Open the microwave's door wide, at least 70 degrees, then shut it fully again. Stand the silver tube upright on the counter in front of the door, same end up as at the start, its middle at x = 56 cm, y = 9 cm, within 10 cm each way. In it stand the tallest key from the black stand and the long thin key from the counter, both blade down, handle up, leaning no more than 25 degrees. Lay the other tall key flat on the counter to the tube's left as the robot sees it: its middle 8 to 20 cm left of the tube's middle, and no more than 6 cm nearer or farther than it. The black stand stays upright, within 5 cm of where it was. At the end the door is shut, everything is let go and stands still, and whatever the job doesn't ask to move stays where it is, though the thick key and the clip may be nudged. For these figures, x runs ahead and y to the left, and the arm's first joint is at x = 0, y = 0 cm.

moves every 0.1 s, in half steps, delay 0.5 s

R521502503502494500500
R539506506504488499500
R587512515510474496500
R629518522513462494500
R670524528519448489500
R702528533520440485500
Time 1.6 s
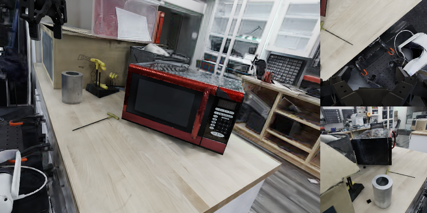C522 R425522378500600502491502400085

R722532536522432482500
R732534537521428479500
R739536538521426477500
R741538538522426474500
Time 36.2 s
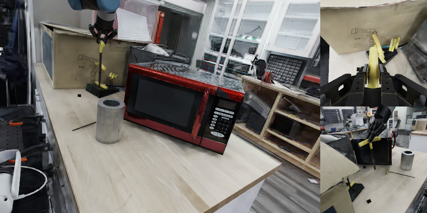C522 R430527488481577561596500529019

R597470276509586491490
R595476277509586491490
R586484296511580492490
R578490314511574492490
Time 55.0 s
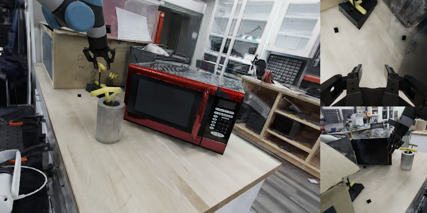C522 R438554464512589544599484504042

R407566670592530508500
R419558654591524514500
R434546620577518514500
R450536593563512515500
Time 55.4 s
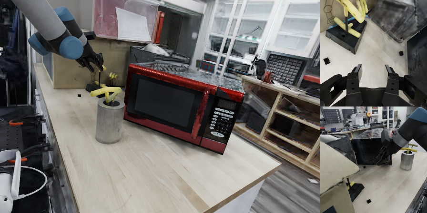C522 R425564487536574556593472478042

R465526558542508512500
R477516534526504508500
R487510518513502504500
R491508509506502501500
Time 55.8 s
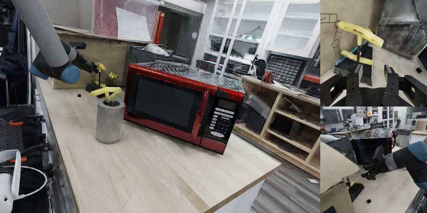C522 R414573510545547576589487455042

R495506505
R496504503
R498504500
hold
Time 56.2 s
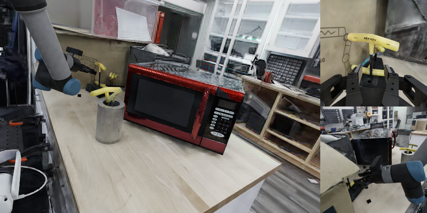C522 R410575517546535582587499451042

hold
hold
hold
hold
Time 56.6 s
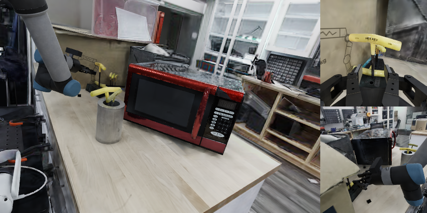C522 R409575517546534582587500451042

R508506515
R517512530
R531524556500500500495
R542532576500500500495
R542532576500500500493
R539530569
R530522550498500500488
R521516533498500500490
